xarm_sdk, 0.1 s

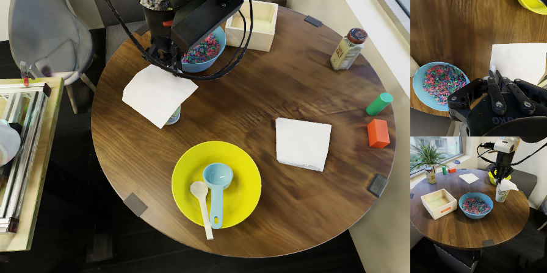R 569 14 131, 1 -1 -100, -69 -72 0, 9. Camera 604 -373 563, 3 45 -89, 100 -7 0
arm.set_servo_cartesian([568.5, 14.1, 131.4, 179.9, -0.5, -43.7])
arm.set_gripper_position(84)

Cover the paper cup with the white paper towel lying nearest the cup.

arm.set_servo_cartesian([573.0, 21.2, 138.2, 180.0, -0.1, -44.9])
arm.set_gripper_position(0)
